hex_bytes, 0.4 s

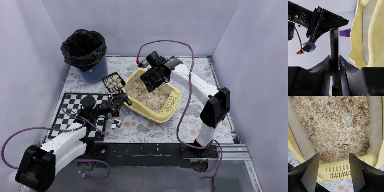R 58 690 504, -33 88 33, 69 -1 72, 54. L -85 665 421, 95 3 32, -4 100 2, 12. Camera 887, 1 84 54, 100 -2 0

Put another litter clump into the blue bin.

5E78E69538225A470D5CD800800800800800800FFF
